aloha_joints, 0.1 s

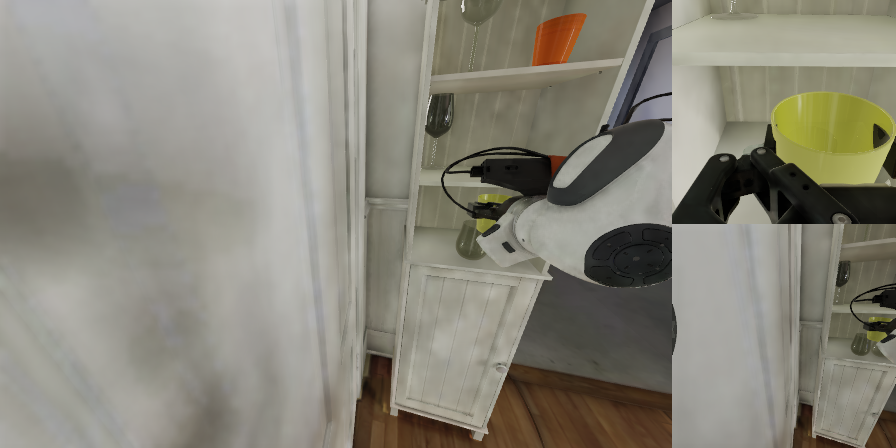R joints 24 0 14 -151 -117 113 -25, 517 169 207, 94 -30 -17, -30 -95 1, 72. Camera 21 557 382, 92 -2 -38, -3 -100 -3
[0.422, 0.006, 0.249, -2.642, -2.039, 1.973, -0.437, 0.81]

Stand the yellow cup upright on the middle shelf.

[0.392, -0.339, 0.198, -2.759, -1.955, 2.130, -0.620, 0.36]
